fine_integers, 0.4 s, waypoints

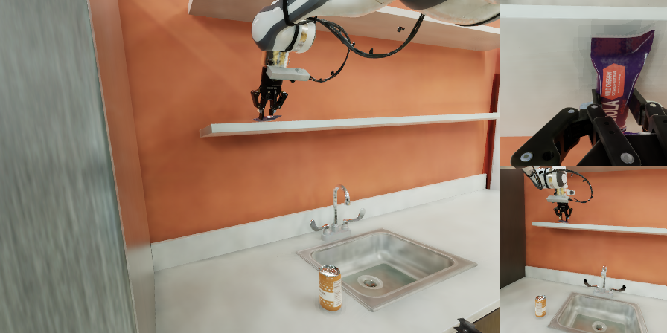R 754 40 649, 39 3 -92, -5 100 1, 35. Camera -46 429 591, 92 -36 -13, -37 -93 -6
75409,4047,64859,-661,27347,294,3453

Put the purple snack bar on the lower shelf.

75649,3234,64360,-919,27305,123,30
